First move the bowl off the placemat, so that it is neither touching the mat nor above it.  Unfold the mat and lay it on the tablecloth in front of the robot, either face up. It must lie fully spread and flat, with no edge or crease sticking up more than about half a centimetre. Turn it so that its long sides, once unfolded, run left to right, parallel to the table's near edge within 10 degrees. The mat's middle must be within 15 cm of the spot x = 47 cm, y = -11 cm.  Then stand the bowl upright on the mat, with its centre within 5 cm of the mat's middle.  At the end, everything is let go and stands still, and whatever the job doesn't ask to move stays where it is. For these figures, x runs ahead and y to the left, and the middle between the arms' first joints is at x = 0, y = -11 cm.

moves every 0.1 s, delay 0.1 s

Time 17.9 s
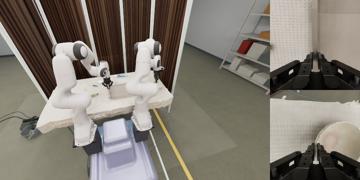C539 R570708553503598481525481405005e526576478 L421705516500600499597500526010e397564433

L464526485
L470526489
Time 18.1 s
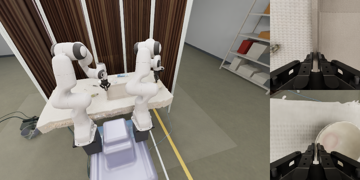C539 R570708553503598481525481405005e526576478 L414708514500600500596500527010e395564433

L474528491
L484522495
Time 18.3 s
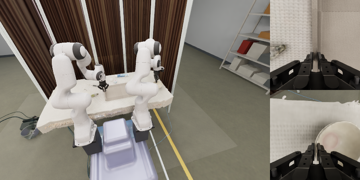C539 R570708553503598481525481405005e526576478 L410710512500600500596500528010e394564433

L492516498
L498510500500503501490
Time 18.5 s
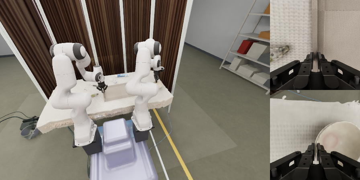C539 R570708553503598481525481405005e526576478 L406713511500600500596500528010e393565435

L501507500500503501490
L502506500500503501490
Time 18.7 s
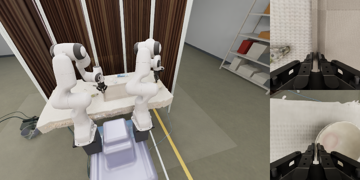C539 R570708553503598481525481405005e526576478 L406714511500600500596500528010e393566435

L502506500
L502505500
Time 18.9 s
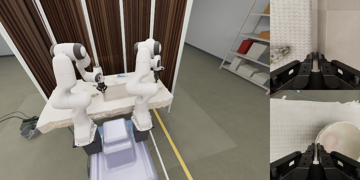C539 R570708553503598481525481405005e526576478 L406715511500600500596500527010e393566436

L501504501
L501502501
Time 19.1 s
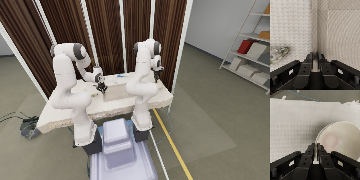C539 R570708553503598481525481405005e526576478 L406715511500600500597500526010e393566436

hold
hold
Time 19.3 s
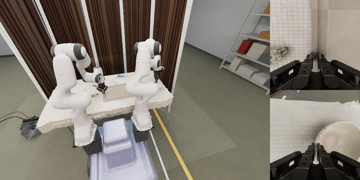C539 R570708553503598481525481405005e526576478 L406716511500600500597500525010e393566437

L500499502
L500499502
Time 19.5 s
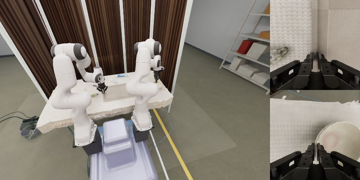C539 R570708553503598481525481405005e526576478 L406716511500600500597500525010e393566437

L499499502
L499499502
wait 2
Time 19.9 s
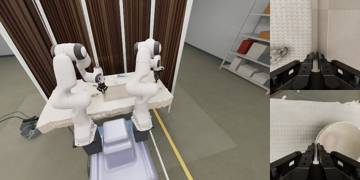C539 R570708553503598481525481405005e526576478 L406716511500600500597500525010e393566437

hold
hold
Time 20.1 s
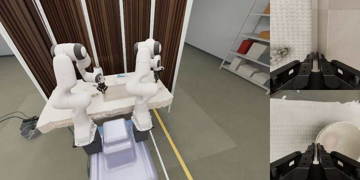C539 R570708553503598481525481405005e526576478 L406716511500600500597500525010e393566437

hold
hold
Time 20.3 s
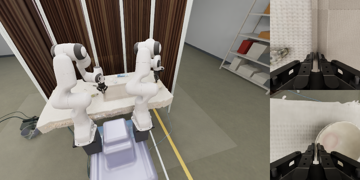C539 R570708553504598481525481405005e526576478 L406716511500600500597500525010e393567437

hold
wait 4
R498483500 L500500499499500500540
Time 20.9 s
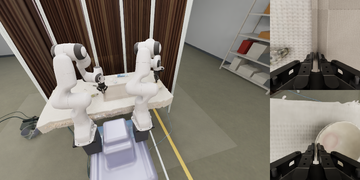C539 R570708553504598481525481405005e526576478 L406716511500600500597500526010e393567437

R495466500 L500500499499500500540
R470460495 L501500499500500500540
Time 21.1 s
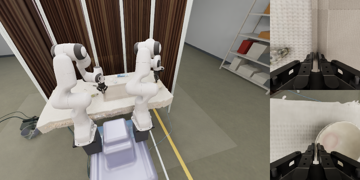C539 R570708553504598481525481405005e526576478 L406716511499600500597501526015e393567437

R444456490 L501500500500500500534
R418463483 L499485500500500500522
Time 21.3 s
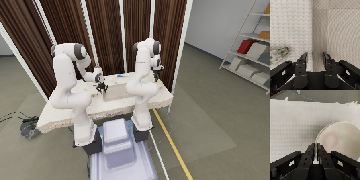C539 R569706554504598481525481405005e525576478 L406716511499600499597501526033e393567437

R401472475 L497469499500500500509
R395480469 L495454498
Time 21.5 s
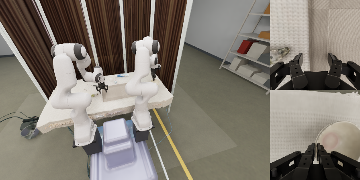C539 R561702555505598482524481405005e522573475 L406716511499600499597501526055e393567437

R397485466 L493442496
R403486468 L492429492501501499506
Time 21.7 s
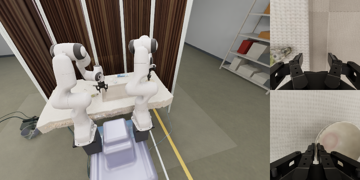C539 R541700553505598480524480405005e516569471 L405711512498600498596502527055e393565434

R407486470 L490421487502502498506
R409485472 L488414482502502498514
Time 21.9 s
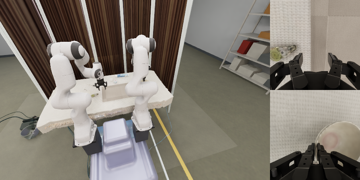C539 R525700550504598480524479405005e512567468 L404702513498600498596502527058e393561427

R409485473 L486411478502502498508
R408485473 L486410474501502499516
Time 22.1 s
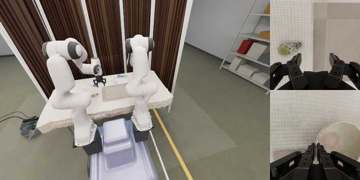C539 R511700547505598480524479405005e509566466 L403690512498600498596502527065e394558419

R408486474 L487411473501502498508
R408486474 L488412473502502498516
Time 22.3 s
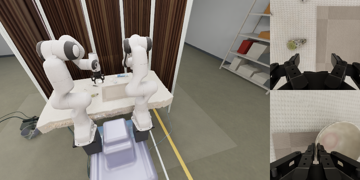C539 R497700545505598480525479405005e505565464 L400678510498600498596503527073e395555408

R408487475 L488413476502502498509
R408487476 L492439482502502497508
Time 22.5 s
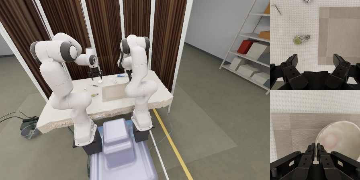C539 R483700542506598481525480405005e502565463 L398665507497600498596503528081e395553399

R407488479 L496464487501503497500
R425502485 L500488491501503497500
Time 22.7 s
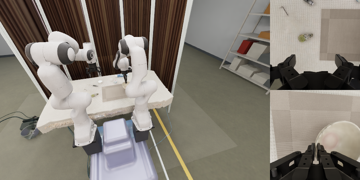C539 R469699538507598481525480405005e498565462 L396654505497600499596503528085e396553391

R444519490499502503495 L502501493500503497500
R469526496498502503495 L503503494500502496500
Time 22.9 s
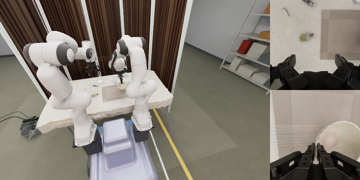C539 R457699536507598483526482405005e495566462 L396652505497600500596503528085e396553389

R486527500498502503495 L503503494500502496500
R494519503498502503495 L501503495500502497500
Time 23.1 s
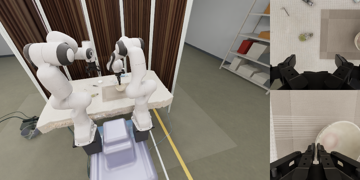C539 R453704535507598483526482405005e493568464 L397652505498600500596502527085e396553389

R495509503498502503495 L500502496
R495499503499502503495 L500500497
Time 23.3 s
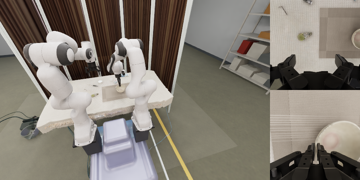C539 R453708535507598482526481405005e491570467 L397653504500600499597501526085e396553389

R495497501499502503495 L501498498
R495497501499502503495 L501497499
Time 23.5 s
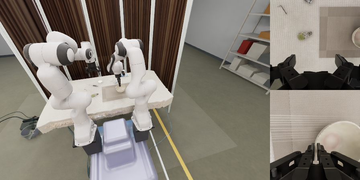C539 R453708535507598482526481405005e491570467 L396653504500600499597500526085e396553389

R495497501499502503495 L501497499
R495497501499502503495 L500497499
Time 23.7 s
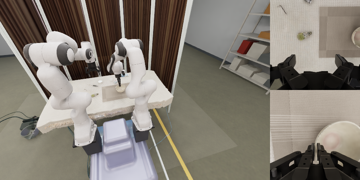C539 R453708535507598482526481405005e491570467 L397653504500600499597500525085e396553389

R495497501499502503495
R495497501499502503495
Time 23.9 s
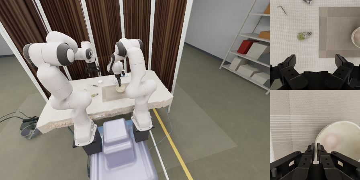C539 R453708535506598482525481405005e491570467 L397653503500600499597500525085e396553389

R496497500
R496498500
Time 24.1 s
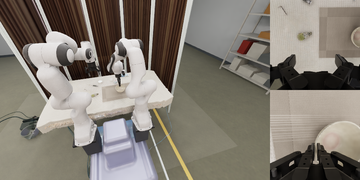C539 R452708535505598482524481405005e491570467 L397652503500600500597500525085e397553388

R497498499
R499498499
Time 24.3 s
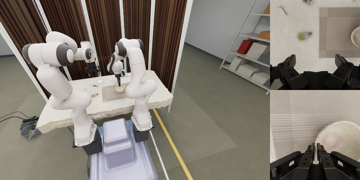C539 R452708536504598482523481405005e492570467 L397652503500600500597500526085e397553388

hold
hold
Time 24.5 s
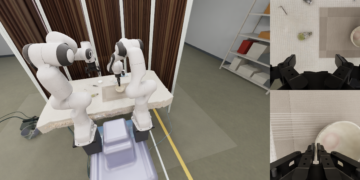C539 R451708536504598482524481405005e492570467 L397652503500600500597500526085e397553388

hold
hold
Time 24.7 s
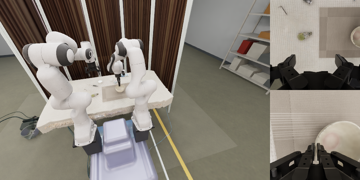C539 R452708536504598482524481405005e492570467 L397652503500600500597500526085e397553388

hold
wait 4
R500499499499500499540
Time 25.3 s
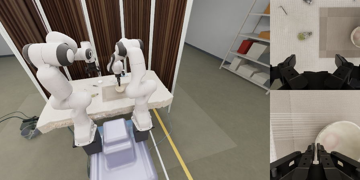C539 R452708536504598482525481405005e492570467 L397652503500600500597500526085e397553388

R500499499500500499540
R500499499500500500540
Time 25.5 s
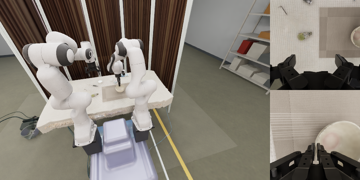C539 R452708535504598481524481405005e492570467 L397652503500600500597500526085e397553388

R500499500500500500528
R500500500500500500516
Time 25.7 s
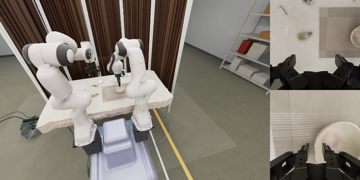C539 R452708535504598481525481405035e492570467 L397652503500600500597500526085e397553388

R500500500500500500505
hold
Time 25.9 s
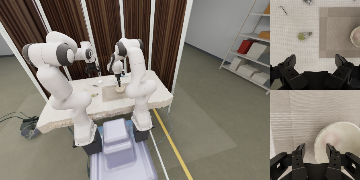C539 R452708535504598481525481405045e492570467 L397652503500600500597500526085e397553388

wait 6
R499481503
R498461507
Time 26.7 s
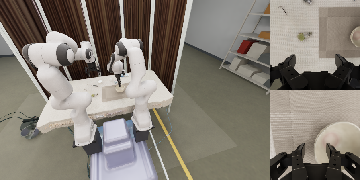C539 R452708535504598481525481405045e492570467 L397652503500600500597500526085e397553388

R501443509
R504431510
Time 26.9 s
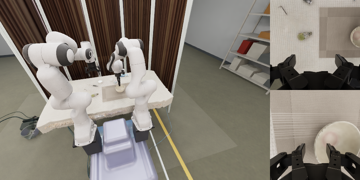C539 R451704536504598480525480405045e492569466 L397652503500600500597500526085e397553388

R522427505501500500513
R539427499501500500513
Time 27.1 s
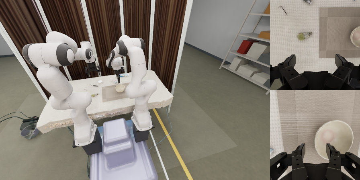C539 R451696538504598480525480405045e494567463 L397652503500600500597500526085e397553388

R557432493501500500526
R568437488501500500514
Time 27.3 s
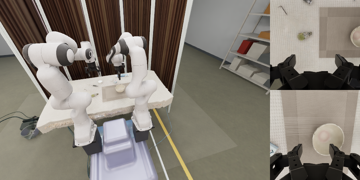C539 R455682539504598480525480405058e498562457 L397653503500600500597500526085e397553388

R574441483501500500526
R575443480501500500515
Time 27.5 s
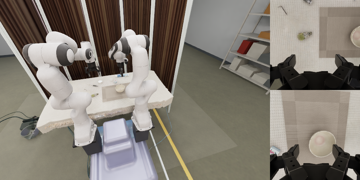C539 R464672539503598480525480405071e502559451 L397653503500600500597500526085e397553388

R554461482502500499513
R533479486
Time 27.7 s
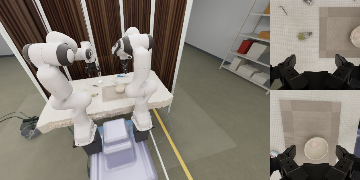C539 R474663537502598480525480405084e507556444 L397653503500600500597500526085e397553388

R515496490502499498500
R507506492501499497500
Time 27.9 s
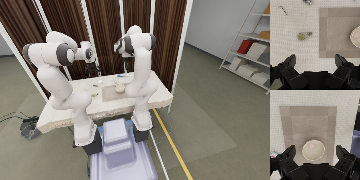C539 R479659536501598481524481405085e509555440 L397652503500600500597500526085e397553388

R506509495500499497500
R506507498501499497500
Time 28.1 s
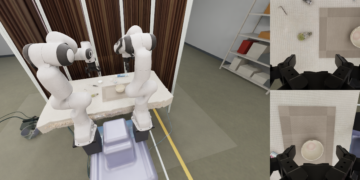C539 R479659534501598480524480405085e509554439 L397652503500600500597500526085e397553388

R504503501502499498500
R503500503
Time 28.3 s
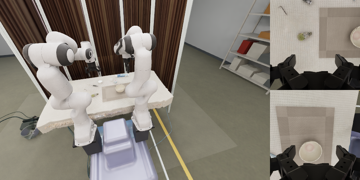C539 R480660533503598480525480405085e509554439 L397652503500600500597500526085e397553388

R501498503
R501498502
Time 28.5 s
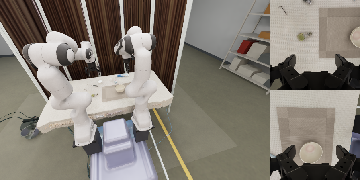C539 R480661534504598481525480405085e509554439 L397652503500600500597500526085e397553388

R501498501
R500498500
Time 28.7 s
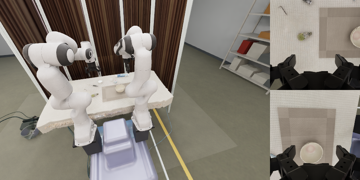C539 R480661534504598481526481405085e509554439 L397652503500600500597500526085e397553388

R500498500
R500498500
hold
